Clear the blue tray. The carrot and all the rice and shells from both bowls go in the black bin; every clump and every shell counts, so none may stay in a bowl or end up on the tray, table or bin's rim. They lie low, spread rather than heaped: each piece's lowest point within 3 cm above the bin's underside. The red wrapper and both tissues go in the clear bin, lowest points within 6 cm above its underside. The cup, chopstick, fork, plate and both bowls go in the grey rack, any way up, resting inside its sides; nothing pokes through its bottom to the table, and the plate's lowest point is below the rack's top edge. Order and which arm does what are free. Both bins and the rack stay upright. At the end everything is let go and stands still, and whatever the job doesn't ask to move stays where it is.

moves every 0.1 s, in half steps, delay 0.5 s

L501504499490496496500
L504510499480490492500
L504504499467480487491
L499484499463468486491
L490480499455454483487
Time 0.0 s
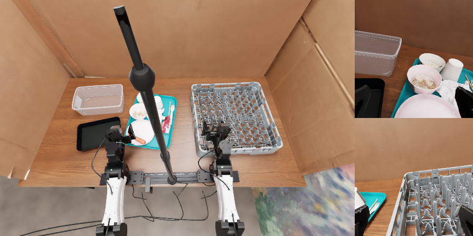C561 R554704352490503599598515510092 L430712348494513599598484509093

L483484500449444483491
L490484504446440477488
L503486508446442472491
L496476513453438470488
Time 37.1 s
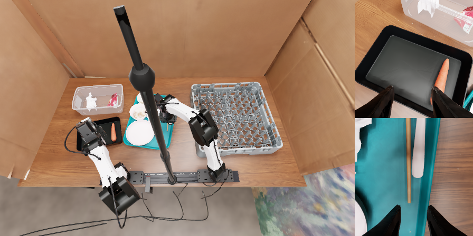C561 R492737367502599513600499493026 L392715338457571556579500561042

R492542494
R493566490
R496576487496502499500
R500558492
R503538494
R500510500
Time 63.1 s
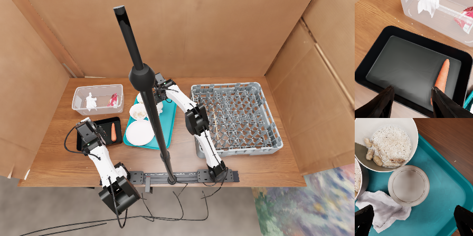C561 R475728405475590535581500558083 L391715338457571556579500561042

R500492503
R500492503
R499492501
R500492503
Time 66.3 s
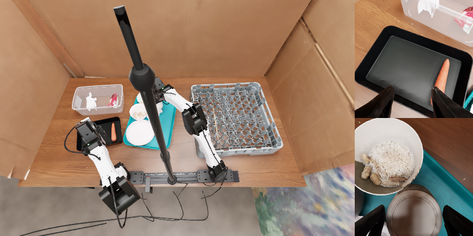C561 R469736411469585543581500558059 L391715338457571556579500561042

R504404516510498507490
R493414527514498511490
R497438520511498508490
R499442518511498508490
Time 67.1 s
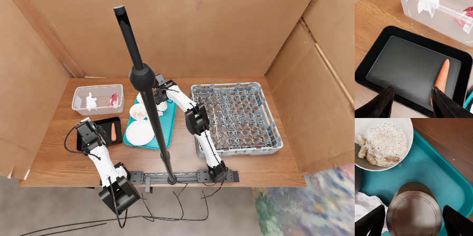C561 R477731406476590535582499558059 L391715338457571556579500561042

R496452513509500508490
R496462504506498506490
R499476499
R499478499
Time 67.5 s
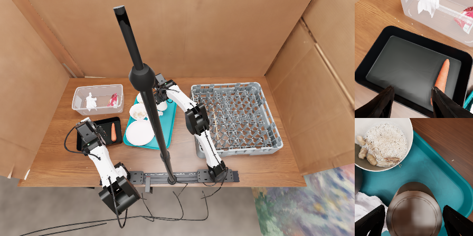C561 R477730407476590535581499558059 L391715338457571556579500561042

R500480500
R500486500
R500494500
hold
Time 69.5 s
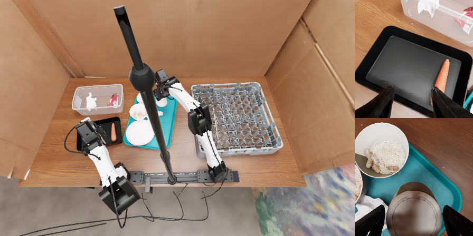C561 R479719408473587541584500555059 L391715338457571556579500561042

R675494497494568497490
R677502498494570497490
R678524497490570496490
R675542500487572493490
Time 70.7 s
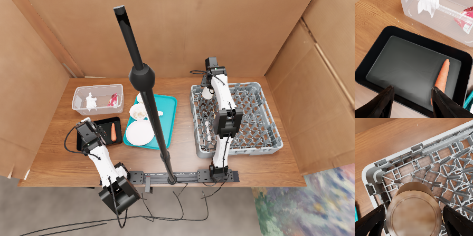C561 R559703412517588543592501461059 L391715338457571556579500561042

R520538497497502492490
R507534487492500494490
R507516487494502494490
R507508490497502494490
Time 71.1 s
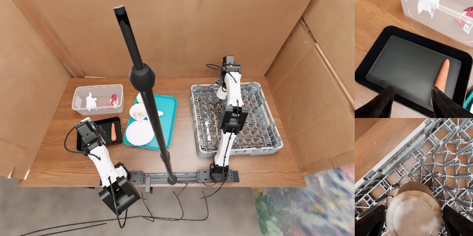C561 R582704413527589536577503436059 L391715338457571556579500561042

R507508490497502494490
R507508490497502494490
R506508492497502494490
R506506494
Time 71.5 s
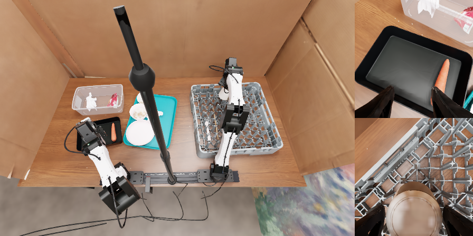C561 R586709414528589536575503434059 L391715338457571556579500561042

R503502497
hold
hold
hold
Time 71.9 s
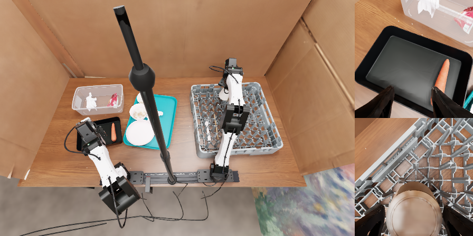C561 R586709413529589536575502434059 L391715338457571556579500561042

hold
hold
hold
R487512501
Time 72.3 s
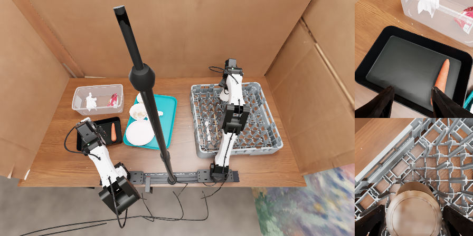C561 R587710413531589535575500433059 L391715338457571556579500561042

R477522503501500501490
R480534500
R482540499
R487548499
R493554499
R494568497497502503490
R493578496494502503490
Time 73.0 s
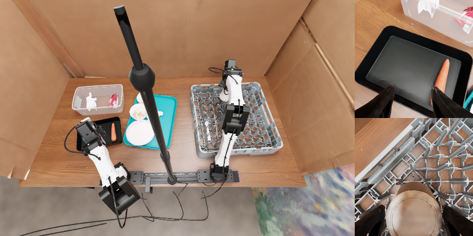C561 R586711413531588536575501434059 L391715338457571556579500561042

R493590493492502503490
R493600493489502503490
R491588492489502503490
R493576493490502504490
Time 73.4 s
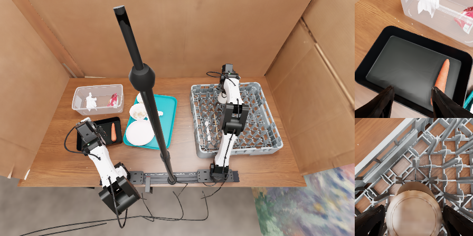C561 R585721414531588536575501434059 L391715338457571556579500561042

R501548493493502501490
R508526494494500500490
R508522494494500500520
R503520497494500500520
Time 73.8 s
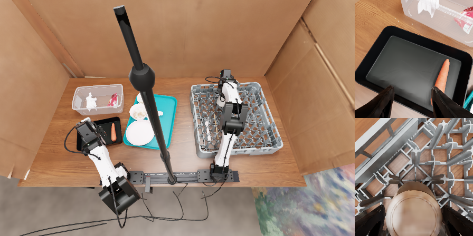C561 R585728413531588537575501434059 L391715338457571556579500561042

R504520496496500501517
R504520496
R504520496
R503520494
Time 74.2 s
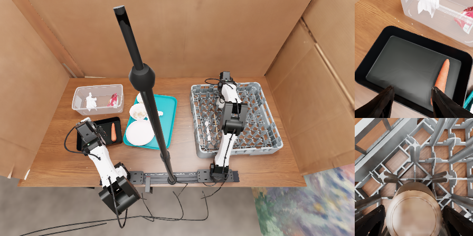C561 R585731413531588537575501434060 L391715338457571556579500561042

R503518494
R503518497
R501514499
R501514499
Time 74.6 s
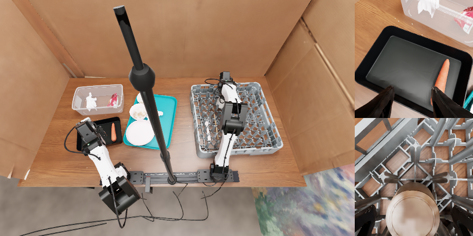C561 R585731413531588537575501434077 L391715338457571556579500561042

R499514499
R499514499
R497512500
R497510500
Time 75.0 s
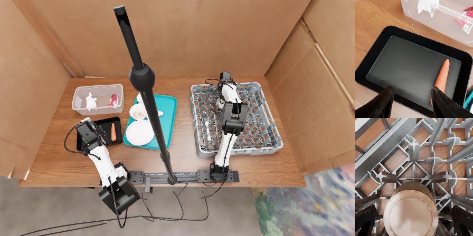C561 R586732413531588536575501434077 L391715338457571556579500561042

R497504500
hold
hold
hold
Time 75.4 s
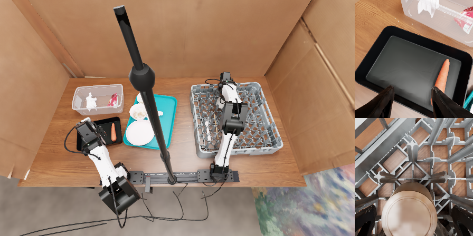C561 R586732412531588536575500434077 L391715338457571556579500561042

R497454500504500499500
R496408499508502497500
R489372494513500499500
R483336503521500496500
R431358485524490504495
R383394471525480514495
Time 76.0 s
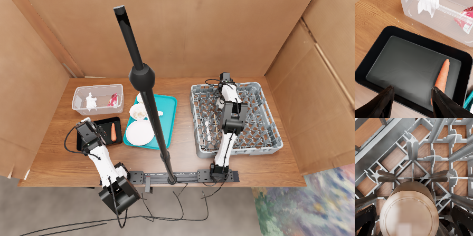C561 R586734412531589534575500434077 L391715338457571556579500561042

R344438447518472518491
R334468434511470520493
R343478428509472520491
R349474428510474518494
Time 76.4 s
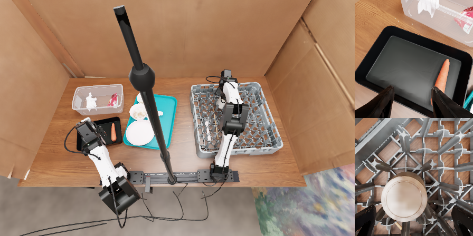C561 R585724408530590531575497434077 L391715338457571556579500561042

R350470430511474520491
R349472428511474520493
R350480427509476520491
R351486425509476520494
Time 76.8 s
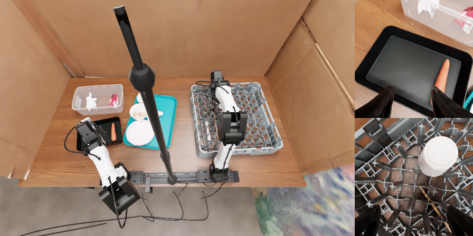C561 R562718399518590539584506447066 L391715338457571556579500561042

R354490425509478520491
R357492423506478520493
R358512424501478518491
R358530424497478514494
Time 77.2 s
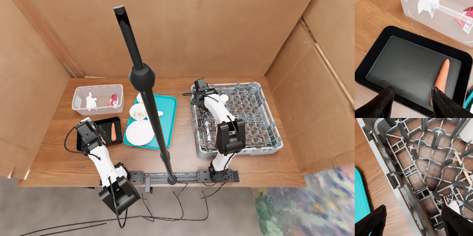C561 R534718386502590543592515464053 L391715338457571556579500561042

R361532424497478514491
R364534424499480513493
R363522428501480513491
R358508435504482516494
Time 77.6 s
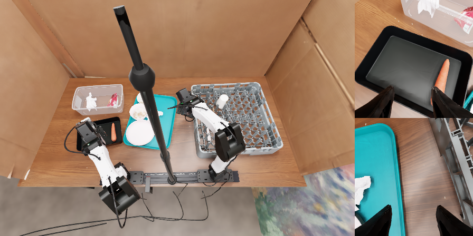C561 R513720375490590543595521478043 L391715338457571556579500561042

R392528449504488510500
R424544466506496506500
R458538483507502501500
R482534487506506497500
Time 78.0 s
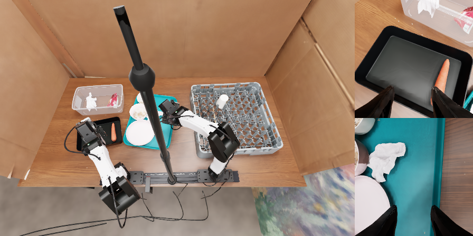C561 R489725363477588541596528494032 L391715338457571556579500561042

R496516493504506496500
R499502499504506499500
R500496500504504499500
R499496499
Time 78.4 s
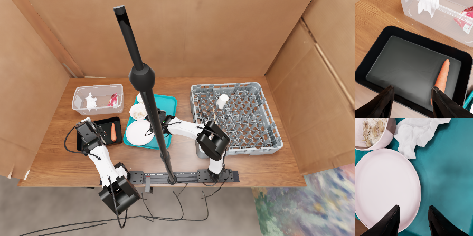C561 R471733355468587538594533503028 L391715338457571556579500561042

R499496499
R499496499
R499496499
hold
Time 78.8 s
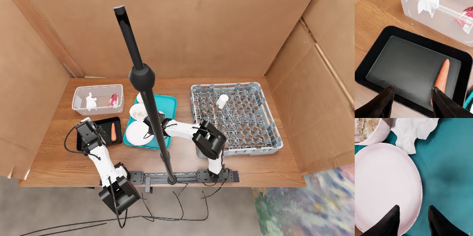C561 R470736353470587539595532502028 L391715338457571556579500561042

hold
hold
hold
R503516508
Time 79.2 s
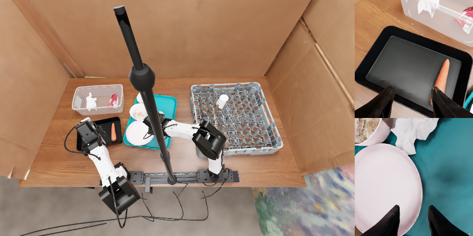C561 R470736353471587540595532502028 L391715338457571556579500561042

R506532517500502500500
R503560520
R503584517497500497500
R504584513
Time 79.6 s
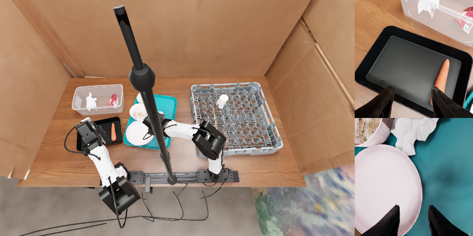C561 R470736353471587541595531501028 L391715338457571556579500561042

R507574510
R504550510
R504532510
R506514508
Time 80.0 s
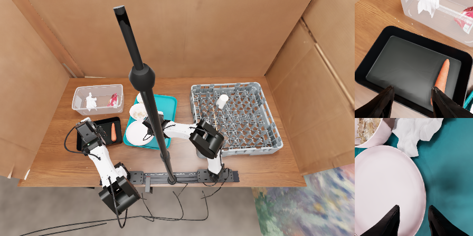C561 R468741355469585542594533502028 L391715338457571556579500561042

R504504507500500500500
R504502507
R504502507
R504502507
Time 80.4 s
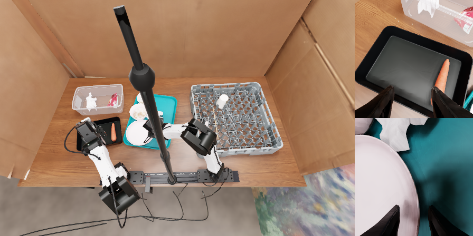C561 R467751356470586541595532501028 L391715338457571556579500561042

R504502507
R504502507
R506502506
R504502504500500500472
R504504501500500500472
R503502500500498500492
hold
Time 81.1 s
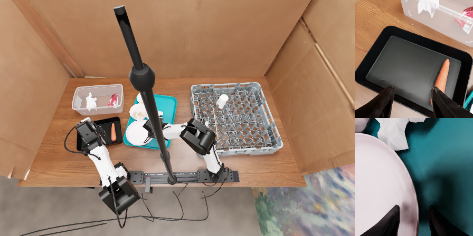C561 R467752356470586541595532501028 L391715338457571556579500561042

hold
hold
R507476496
R517452494500500503497
